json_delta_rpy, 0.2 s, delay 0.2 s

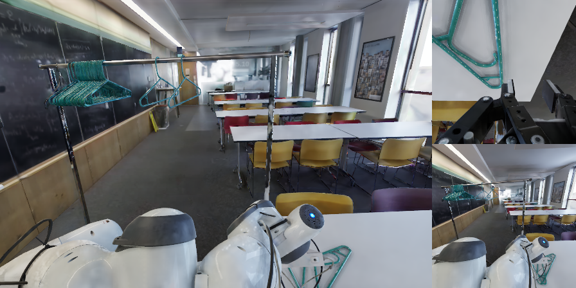R 614 -255 128, 41 40 -82, -70 72 0, 38. Camera -49 -525 772, 71 64 -31, 66 -75 -3

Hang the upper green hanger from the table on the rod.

{"arm": {"position": {"x": 1.7, "y": -9.1, "z": -11.1}, "rotation": {"roll": -0.5, "pitch": 0.6, "yaw": 0.4}}}
